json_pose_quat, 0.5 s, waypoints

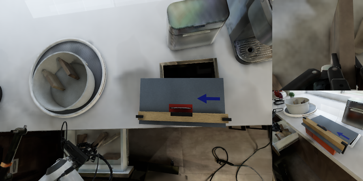R 300 207 -88, 49 -30 -82, -51 -86 0, 17. Camera 456 -173 881, 17 17 -97, 9 -98 -16
{"arm": {"position": [0.300, 0.207, -0.088], "rotation": [0.082, 0.920, -0.253, 0.288], "gripper": 0.017}}

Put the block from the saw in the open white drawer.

{"arm": {"position": [0.301, 0.207, -0.088], "rotation": [0.081, 0.920, -0.252, 0.289], "gripper": 0.030}}
